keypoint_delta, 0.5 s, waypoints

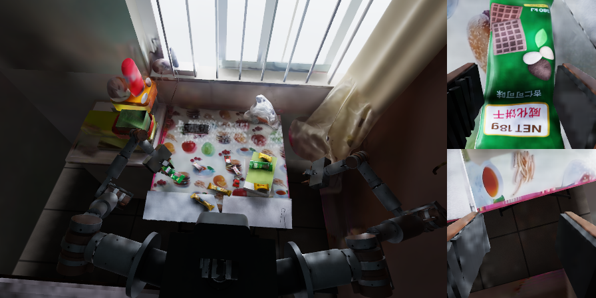R 446 1116 518, -40 91 14, 32 -1 95, 44. L -297 1188 599, 49 82 -30, -51 -1 -86, 44. Camera 1249, 1 85 53, 100 -1 0

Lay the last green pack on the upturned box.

R500500500499500496501500504 L642462480526497518510492516
